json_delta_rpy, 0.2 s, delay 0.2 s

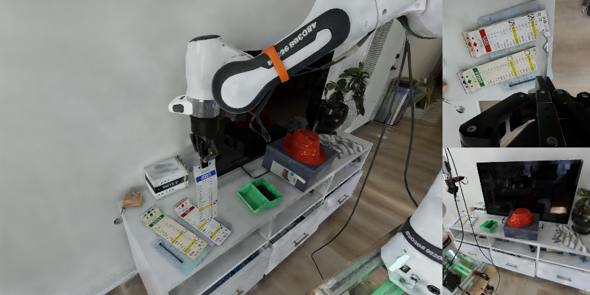R 429 -432 343, -1 0 -100, -17 99 0, 2. Camera 644 51 731, -42 -74 -53, -89 46 5

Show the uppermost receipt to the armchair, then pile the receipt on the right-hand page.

{"arm": {"position": {"x": -13.3, "y": 2.6, "z": -24.4}, "rotation": {"roll": 0.0, "pitch": 0.0, "yaw": 4.5}, "grip": 0.00}}
